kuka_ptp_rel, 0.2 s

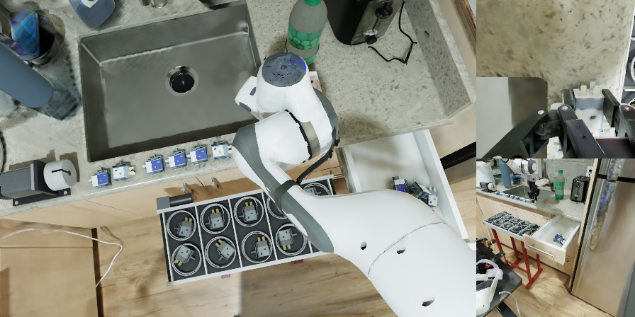R joints -12 47 29 -81 -25 121 -77, 716 126 26, 1 0 -100, -99 -15 -1, 36. Camera 444 181 850, 26 5 -97, -4 -100 -6

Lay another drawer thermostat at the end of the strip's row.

PTP_REL {A1 -0.03, A2 -0.14, A3 -0.01, A4 -0.29, A5 0.02, A6 0.17, A7 0.06}
GRIP(0.0)
